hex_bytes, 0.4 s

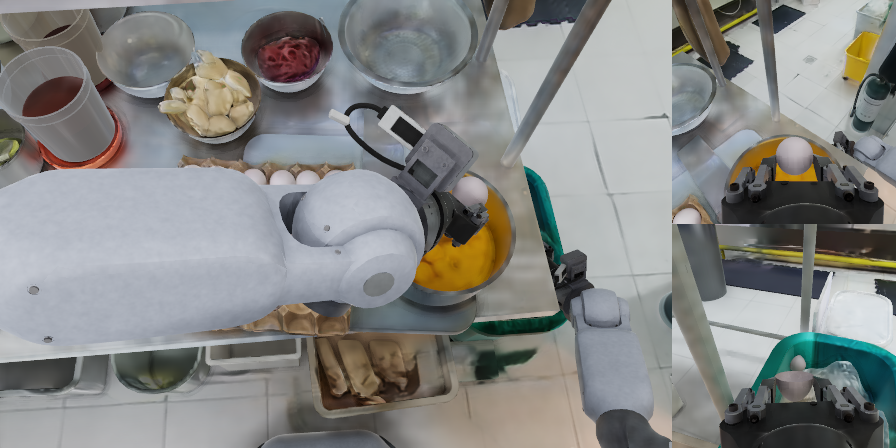R 388 1154 463, -32 56 76, 92 0 39, 41. L 157 588 288, 49 73 47, 69 0 -72, 41. Camera 865, 0 92 39, 100 0 0

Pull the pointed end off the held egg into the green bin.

7DE80385C8137F2813FFF800800800800800800FFF
